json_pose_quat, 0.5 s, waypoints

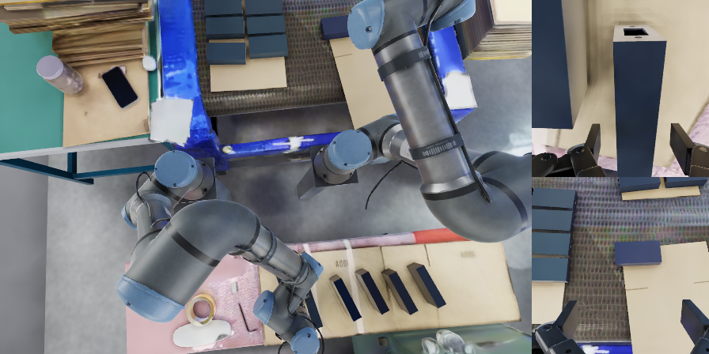R 381 -326 553, 48 -1 -88, 0 -100 1, 87. L -445 -35 78, 22 6 -97, -27 96 0, 61. Camera -200 16 1171, 17 -2 -98, -11 -99 0
{"right": {"position": [0.381, -0.326, 0.553], "rotation": [0.005, 0.969, 0.001, 0.245], "gripper": 0.087}, "left": {"position": [-0.445, -0.035, 0.078], "rotation": [0.116, -0.134, 0.984, 0.015], "gripper": 0.061}}

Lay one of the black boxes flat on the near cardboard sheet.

{"left": {"position": [-0.450, -0.036, 0.068], "rotation": [0.145, -0.135, 0.980, 0.021], "gripper": 0.062}}
